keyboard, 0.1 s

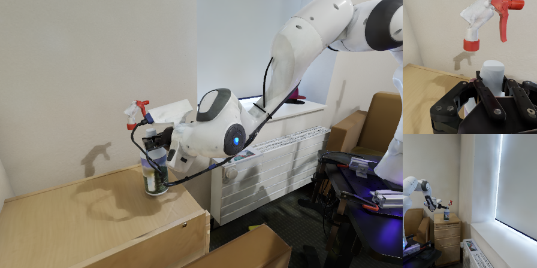R -169 283 626, -71 28 65, 67 -3 74, 35. Camera 486, 0 39 92, 100 0 0

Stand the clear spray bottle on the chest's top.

> f1 x34
